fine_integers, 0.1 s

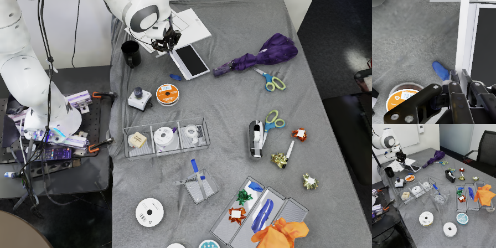R 440 273 132, 12 3 -99, 91 41 12, 10. Camera 453 -558 1071, 3 45 -89, 100 -7 0
44022,27338,13152,16600,25592,1397,1001

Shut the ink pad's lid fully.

46245,29073,12204,17182,26469,-464,0
